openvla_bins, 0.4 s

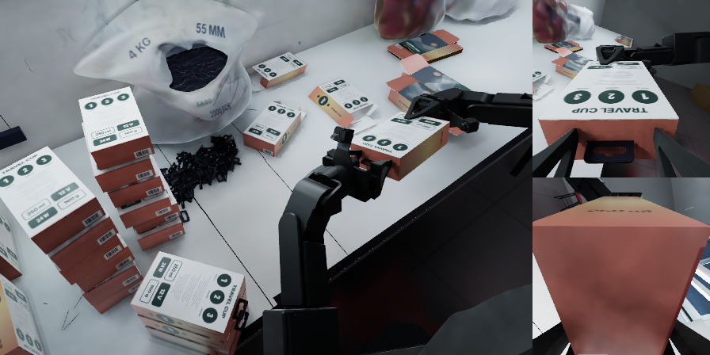R 328 -112 825, -81 41 -42, -14 -84 -52, 55. L 211 -35 715, 75 -42 51, 65 32 -69, 67. Camera 832, -1 -66 -75

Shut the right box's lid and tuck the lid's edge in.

128 128 128 128 128 128 127 121 133 125 144 118 138 203
